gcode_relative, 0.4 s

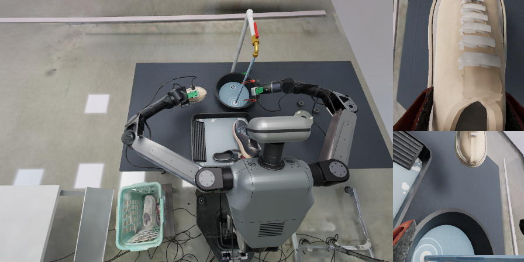R 510 -37 277, 21 85 -49, 79 14 59, 90. L 508 321 250, 53 -14 -84, -84 -21 -50, 55. Camera -67 288 1166, 36 -2 -93, -6 -100 0

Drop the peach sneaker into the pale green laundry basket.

T1 G91 G1 X0.0 Y0.0 Z0.0 A0.0 B0.0 C0.0 S91.4
T2 G91 G1 X-84.3 Y152.7 Z4.5 A4.1 B10.6 C11.9 S13.5
